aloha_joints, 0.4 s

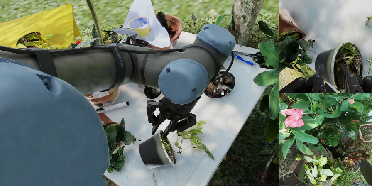R joints -73 -54 -112 -77 81 14, 374 -376 420, 46 -3 -89, -2 -100 3, 88. L joints -99 -98 -118 -72 117 -26, 385 231 103, -22 49 -84, 15 -84 -53, 28. Camera 0 0 713, 59 39 -71, 32 -92 -24
[-1.723, -1.717, -2.067, -1.261, 2.043, -0.460, 0.32, -1.280, -0.951, -1.954, -1.349, 1.409, 0.248, 1.00]

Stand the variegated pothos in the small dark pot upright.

[-1.717, -1.718, -2.081, -1.245, 2.045, -0.455, 0.32, -1.280, -0.951, -1.954, -1.349, 1.409, 0.248, 1.00]
